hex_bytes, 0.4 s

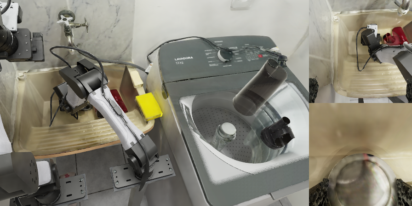R -282 900 692, -21 72 66, 96 3 26, 71. L -284 391 433, -13 81 57, 98 0 22, 94. Camera 921, 11 77 63, 99 -14 0

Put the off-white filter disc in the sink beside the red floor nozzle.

7F77FB8018158107FAAC8800800800800800800000
